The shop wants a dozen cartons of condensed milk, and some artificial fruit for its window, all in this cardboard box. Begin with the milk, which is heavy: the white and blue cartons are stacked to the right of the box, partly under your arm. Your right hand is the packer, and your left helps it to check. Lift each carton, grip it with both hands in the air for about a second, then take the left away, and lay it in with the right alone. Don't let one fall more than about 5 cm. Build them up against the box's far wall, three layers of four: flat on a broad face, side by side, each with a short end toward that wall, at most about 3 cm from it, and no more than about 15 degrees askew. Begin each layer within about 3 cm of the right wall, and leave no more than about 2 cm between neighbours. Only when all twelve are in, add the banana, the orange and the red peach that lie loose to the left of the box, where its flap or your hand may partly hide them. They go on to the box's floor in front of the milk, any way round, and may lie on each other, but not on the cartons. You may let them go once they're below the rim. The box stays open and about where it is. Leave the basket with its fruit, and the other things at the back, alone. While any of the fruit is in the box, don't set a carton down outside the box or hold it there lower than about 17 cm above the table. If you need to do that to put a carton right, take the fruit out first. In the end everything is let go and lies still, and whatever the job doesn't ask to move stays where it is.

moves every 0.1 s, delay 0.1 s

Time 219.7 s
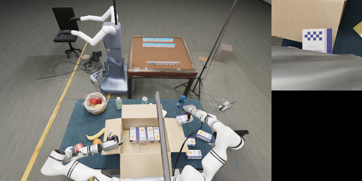C548 R597751399474591467467524591059e612658317 L472742359525553581596496472087e406687304

R434488487500474499490 L539503504501504500500
R433490487499474499490 L552503505501505499500
R432491487499474499490 L559504506501505499500
R434493487500475499490 L565504506501506499500
R437494487500477499490 L566505507500506500500
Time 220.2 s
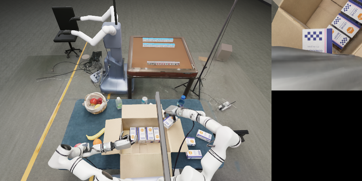C548 R565748391494590458431527567059e609657319 L498744362533551580593497464087e411692314

R445494490500480499490 L563505508500506500500
R450494491501483499490 L560504508501506500500
R461495494501488499490 L551505511501504500500
R466495494500490499490 L543505515501503499500
R475496497501493500490 L529505520
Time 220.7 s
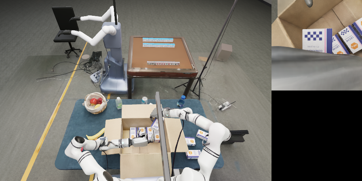C548 R543747386508590457417530546059e603659325 L526746366540550577589496455087e421700327

R481496498501495500490 L520505522
R490497500 L511504519
R495497501 L508502513
R498497502 L504500507
R498497502 L502499503
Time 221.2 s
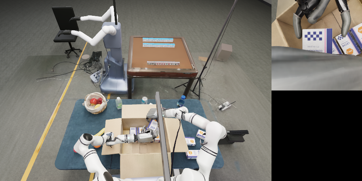C548 R539746385510590458415530543059e601659327 L532748374540550577589497455087e429704332

R498497502
R498498501
R499498501
R499498501
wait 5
L500500500500500500460
L500500500500500500460
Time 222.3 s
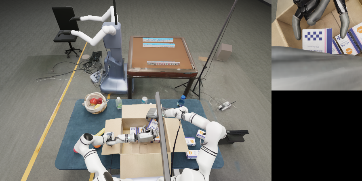C548 R539746385510590458415529543059e600659327 L532748374540550577589496455072e429704333

L500500500500500500478
L499501500500500501494
L499501500500500501494
L499501500500500500494
L500501500500500500504
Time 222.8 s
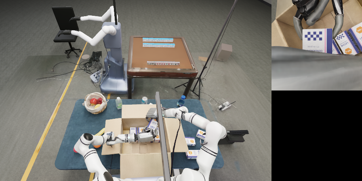C548 R538745385510590458415529543059e600659327 L533748374541550577589496455059e429704333

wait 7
L499500499500500500540
L499500499500500500540
L499500498500500500523
L499498497500500500507
R501507500500497500490 L495496489500500500505
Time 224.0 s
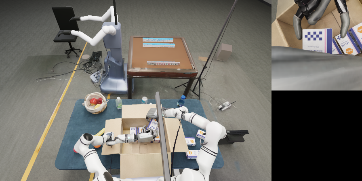C548 R539746385510590458415530543059e601660328 L532748374540550577589497455086e427703331

R504515500500494498490 L492495483
R508529498499489496490 L480494479
R510537498499485495490 L469494478499498500500
R512545497498483494490 L453494483499496500500
R513549496499482493490 L443494487498495500500
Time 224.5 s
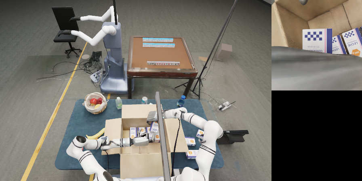C548 R544760386527589464410537523059e602671333 L519745364538550577590497457087e419698324

R511546497499483494490 L436494492499494500500
R510542499499485495490 L436493492499494500500
R507534502499489497490 L439494493499494500500
R506530503499492498490 L442495494499495500500
R504524502499495499490 L450495495499496500500
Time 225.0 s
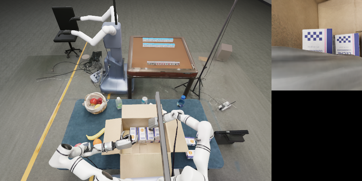C548 R549780387543586473411545501059e601687339 L488743361530553580594496467087e408689310

R503521501 L457496496500496500500
R501515500 L466496496500497500500
R501510499 L471497496500497500500
R499504499 L480497497
L486498498
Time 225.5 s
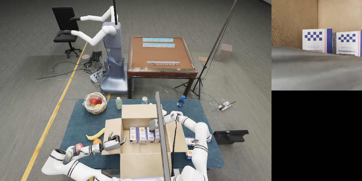C548 R551787388544586473411545499059e600693340 L471742359525553581596497473087e405686303

L493498499
L498498499
hold
hold
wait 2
R500500499500500500537
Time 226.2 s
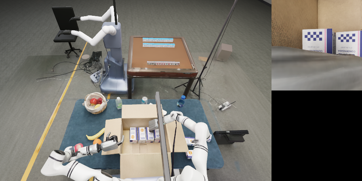C548 R550787388544586473411545499059e600693340 L469742359525553581596497473087e405686302

R500500499500500500537
R500498500500500500526
R501496499500500499506
R500487499
R499480500
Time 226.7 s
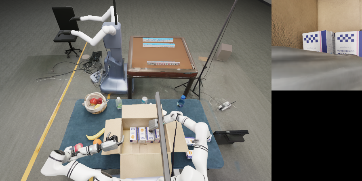C548 R550785388543586473411545499082e601690340 L469742359525553581596497472087e405686302

R496469497500503500500
R491461492500506501500
R500451492502513502500
R512445492503520502500
R534453495504525503500
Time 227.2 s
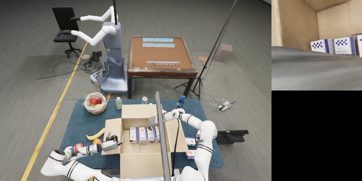C548 R549763384534587465411542517083e605675332 L469742359525553581596496472087e405686302

R548464497504526504500
R563478496504528504500
R565483495504529505500
R566492495504529505500
R567498496505529504500
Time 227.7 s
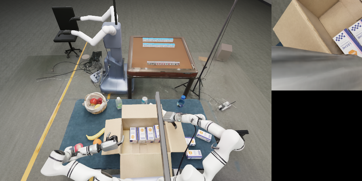C548 R576751382507592462427531560083e617659312 L469742359525553581596496472087e405686302

R567508494505529503500
R566513494505529503500
R561524493504529502500
R558532493504529501500
R545545493504527500500
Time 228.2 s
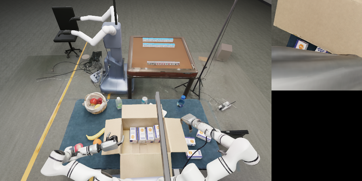C548 R608760380485595472465521591083e622660304 L469742359525553581596496472087e405686302

R534555494504526500500
R522559493502523500500
R518557494502520500500
R511551496501514500500
R509546495501511500500
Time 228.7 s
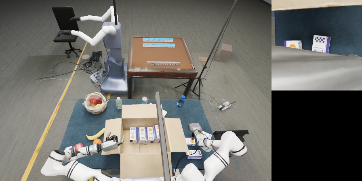C548 R620787378477596485502516599083e624676316 L469742359525553581596496472087e405686302

R506538495500508500500
R504532495500505500500
R503523497
R501518497
R501509498
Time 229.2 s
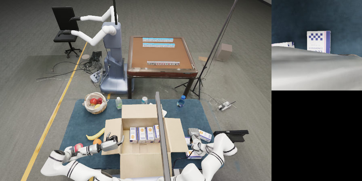C548 R621801377475596488510515598083e625691320 L469742359525553581596496472087e405686302

R501503498
R501501498
R501501498
R501501498
R501500498
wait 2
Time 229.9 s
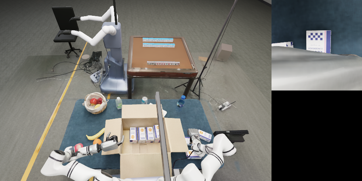C548 R621802377476596488509515598083e625694321 L469742359525553581596496472087e405686302

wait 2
R501508500
R501516500
R499521498
R498521499
R499516500
R499511499
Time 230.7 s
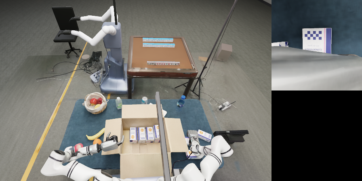C548 R622810377476596488510515598083e624700321 L469742359525553581596496472087e405686302

R499506499
R499503499
hold
hold
R500500500499500500460
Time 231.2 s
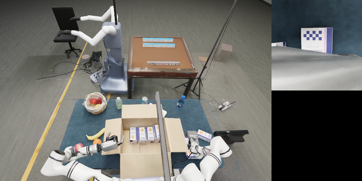C548 R621812377476596488510515598083e624702321 L469742359525553581596496472087e405686302

R500500500499500500460
R500500501500500499460
R500500501500500499460
R500499501500500500460
R500499501500500500460
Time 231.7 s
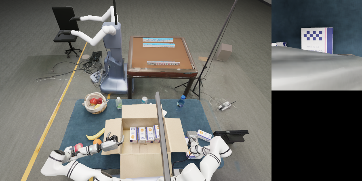C548 R621812376476596487510516598060e624701321 L469742359525553581596496472087e405686302

R500492501
R500484501
R503469503501499500490
R504460504501498500490
R506447507501496500490
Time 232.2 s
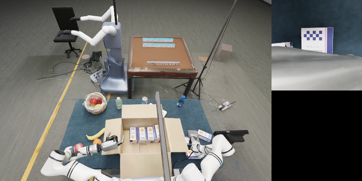C548 R622802376475596485508517598060e624690319 L469742359525553581596496472087e405686302

R505439508501495501490
R505433509501495501490
R503433508501495501490
R496433509501494501490
R491434509500492500490
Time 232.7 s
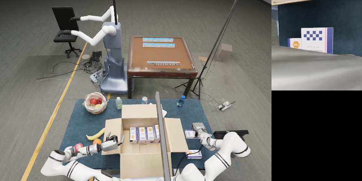C548 R623771378474595483499518598060e621664310 L469742359525553581596496472088e405686302

R472443509499489501490
R456453508499486501490
R442469506498483500490
R438478506498481499490
R435486506499480499490 L507501501
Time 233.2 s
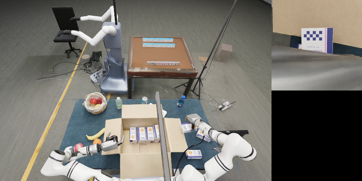C548 R601751381481594473474522594060e611649304 L469742359525553581596496472088e405686303

R434489506499478499490 L514502502
R434492505499477499490 L526502504500502500500
R435493505499476498490 L534503505500504500500
R435494506499475498490 L546503506501505500500
R434495505499475498490 L554504506501506500500
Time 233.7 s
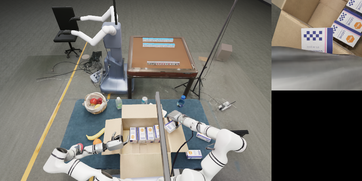C548 R569748383496594465439525575060e603647311 L483743360528552580595497468088e407688308

R437496504500477498490 L560504506501507499500
R440497503500479498490 L561505508501506499500
R449497503500483498490 L557505508501506499500
R454497503500486498490 L553504508501505499500
R463498503500489499490 L544505512501504500500
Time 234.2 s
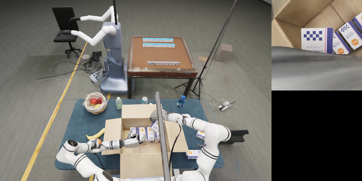C548 R542747384511593465419529551060e594649321 L512745364538550578591496458088e415696321

R468497502500491499490 L537506515500503500500
R477498501501494499490 L525505519
R482498501501496500490 L517504520
R492499502 L509503517
R496498502 L507502512
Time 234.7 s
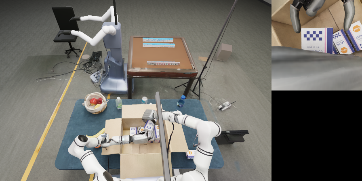C548 R532747385516593466415530543060e588651326 L524748372540551577590497456088e423701329

R497498501 L504501506
R498498501 L502500503
R498498501
R498498501
R499498501
R499498501
hold
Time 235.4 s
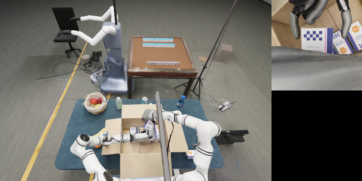C548 R531746385515593467415530543060e588651326 L525748374540550577590496456088e425702330

hold
hold
L500500500500500500460
L500500500500500500460
L500500500500500500481
L499500500500500500494
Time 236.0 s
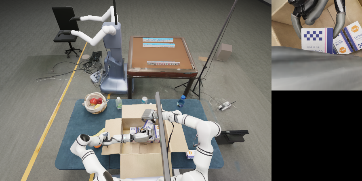C548 R531746385515593467415529543060e588651326 L525748374540550577589496456059e425702330

L499500500500500500494
L500500500500500500494
L500500500500500500504
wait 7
L499500500500500500540
L499500499500500500540
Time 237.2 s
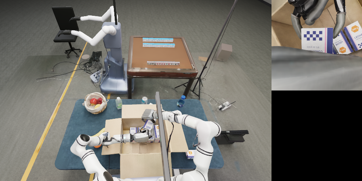C548 R531746385515593467415529543060e588651326 L525748374540550576589496456066e425702330

L499500498500500500523
L499500497500500500507
R500508500500497499490 L496498491500500500505
R500516500499493499490 L492497485
R500530499498489498490 L482496480
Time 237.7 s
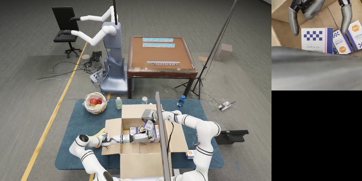C548 R531749385518593468413530539060e589655329 L523747371540550577590496456087e422700327

R501540498498486497490 L473496478499499501500
R501548497498483497490 L459496483499496501500
R500552497498481497490 L449495487499495501500
R500548498497483497490 L443496491499494501500
R500544499497486497490 L442495491499494500500
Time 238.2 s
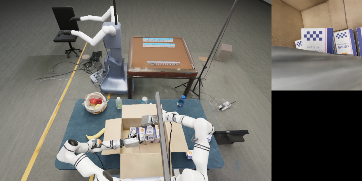C548 R532771386534591475408537511060e593674339 L502744363534551579592497462087e412693317

R499536501498489498490 L445496492499494500500
R500532501498492499490 L449497494499495501500
R500525500498495500490 L457497495499496500500
R501521499 L462497495499496500500
R500515499 L469497496499497500500
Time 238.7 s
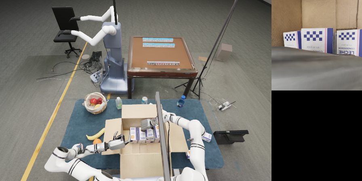C548 R533786388539590478408539498060e592689343 L478742360528553580595496470087e406687306

R500511499 L474498497500497501500
R499505498 L482499497
R499502498 L487500497
L493500499
L498500500
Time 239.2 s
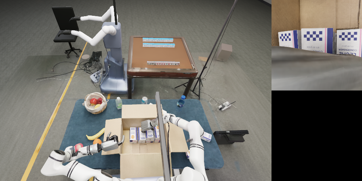C548 R534789388539590478408539498060e591692344 L469742359525553581596497472087e405686302

hold
hold
hold
R499499499500500500537
R499499499500500500537
R500497500500500500525
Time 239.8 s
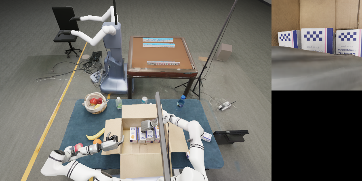C548 R533789388538590478408539498080e592692343 L469742359525553581596497472087e405686302

R500496500500500500506
R499488499
R498480498
R504468496500502500500
R510461492501504501500
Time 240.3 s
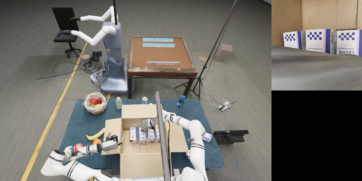C548 R533781387538590477408538499082e595685341 L469742359525553581596497472087e405686302

R525455490502510502500
R537453488502515503500
R551459488502518503500
R556465487502519504500
R561474485502521504500
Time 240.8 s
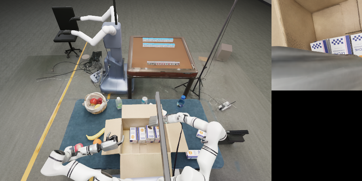C548 R552759380526592472408533523082e610667325 L469742359525553581596497472087e405686302

R563478485503522504500
R565486484503523504500
R566492484503523504500
R567500482502523504500
R566505481502524504500
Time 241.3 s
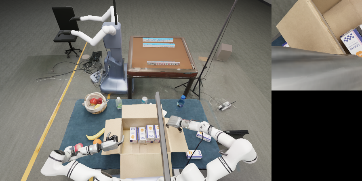C548 R584752373508596472421524557082e625661298 L469742359525553581596497472087e405686302

R565513480503525503500
R563518480503525503500
R558529479503524503500
R553537479503524501500
R543546477502524500500
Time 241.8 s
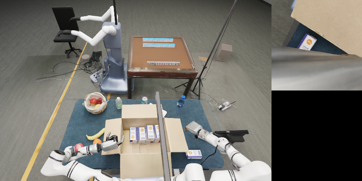C548 R614763364494597478451516586082e632672277 L469742359525553581596497472087e405686302

R538551477502523500500
R528554477501521499500
R522554478501521498500
R509548479500518497500
R502544479500516496500
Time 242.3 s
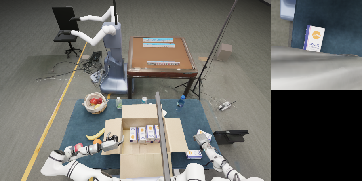C548 R629788354491598484487515598082e635696268 L469742359525553581596497472087e405686302

R495535485500511497500
R491529488499508498500
R495521493499504498500
R496516497
R498508500
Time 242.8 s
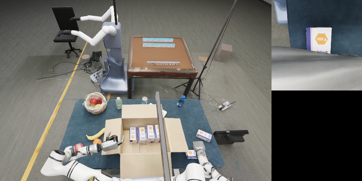C548 R627802349493599484500516599082e633712266 L469742359525553581596497472087e405686302

R497503500
R497501500
R498501499
R498501499
R498501499
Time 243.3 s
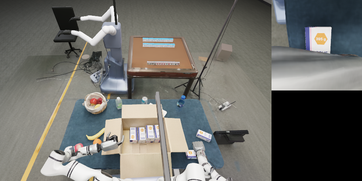C548 R627802349493599484500516599082e633714266 L469742359525553581596497472087e405686302

hold
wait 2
R499508500
R499515500
R499520500
R499519501
